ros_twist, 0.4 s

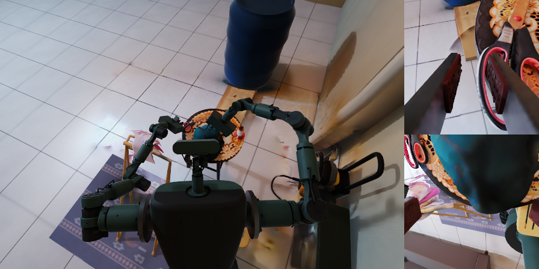R 499 -87 177, 3 37 -93, -53 -78 -33, 86. L 662 129 46, 57 -48 -67, -65 -76 0, 19. Camera -110 -21 1241, 49 0 -87, -3 -100 -2

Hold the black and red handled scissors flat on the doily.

right_twist: {linear: {x: -0.006, y: 0.008, z: 0.002}, angular: {x: 0.05, y: 0.07, z: -0.12}}
right_gripper: {position: 0.086}
left_twist: {linear: {x: 0.001, y: -0.001, z: -0.008}, angular: {x: 0.00, y: 0.00, z: 0.00}}
left_gripper: {position: 0.019}
